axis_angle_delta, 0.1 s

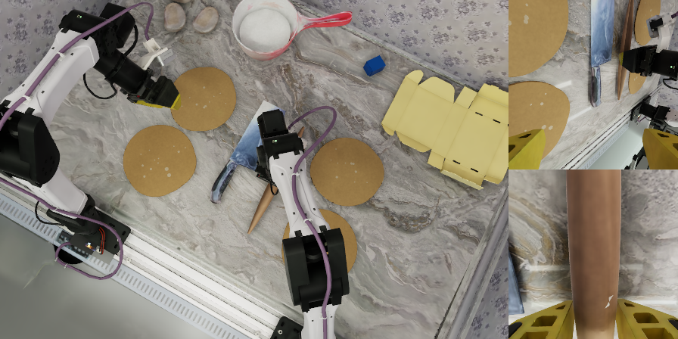R 309 -44 19, -2 -3 -100, 2 -100 3, 27. L 311 237 162, 2 -72 -70, 3 -70 72, 70. Camera 104 -94 1062, 18 10 -98, 48 -88 0

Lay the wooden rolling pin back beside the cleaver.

right position: -0.3 0.4 0.1; rotation: 0.74 -0.29 0.60 0.7; gripper: 1.7
left position: 0.0 0.0 0.0; rotation: -0.10 0.96 -0.28 0.1; gripper: 7.0
